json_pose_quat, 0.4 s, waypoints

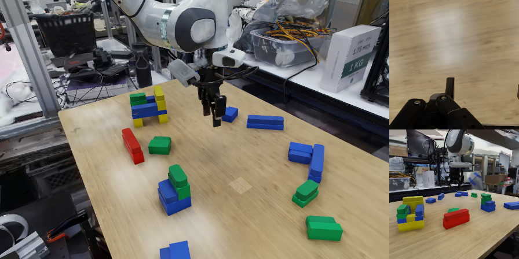R 602 131 121, 0 -2 -100, 22 98 -2, 66. Camera 222 -383 512, 44 71 -56, 83 -55 -5
{"arm": {"position": [0.602, 0.131, 0.121], "rotation": [0.001, -0.109, -0.994, 0.008], "gripper": 0.066}}

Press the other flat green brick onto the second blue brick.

{"arm": {"position": [0.635, -0.037, 0.096], "rotation": [0.003, -0.060, -0.998, 0.001]}}
